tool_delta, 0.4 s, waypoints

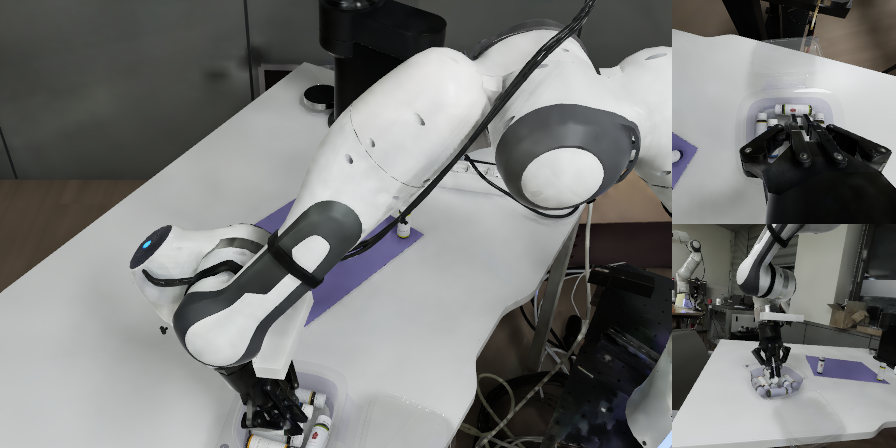R -58 901 617, 48 87 -12, -26 1 -96, 17. Camera 962, 0 65 76, 100 0 0

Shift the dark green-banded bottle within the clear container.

R493511507496501503483
